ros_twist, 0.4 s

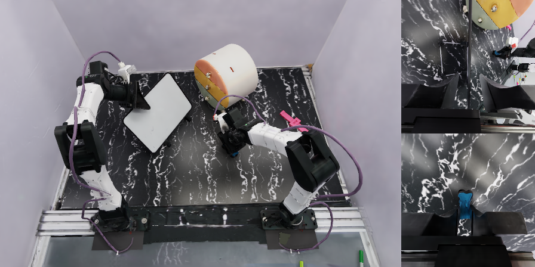R 285 -109 28, 32 26 -91, 60 -80 -2, 20. L 410 240 178, 36 -72 -60, -47 -69 55, 56. Camera -187 11 955, 51 0 -86, -1 -100 -1

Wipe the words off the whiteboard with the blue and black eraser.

right_twist: {linear: {x: 0.002, y: -0.001, z: 0.000}, angular: {x: 0.00, y: 0.01, z: 0.01}}
right_gripper: {position: 0.054}
left_twist: {linear: {x: 0.000, y: 0.001, z: 0.001}, angular: {x: 0.00, y: 0.01, z: 0.00}}
left_gripper: {position: 0.015}
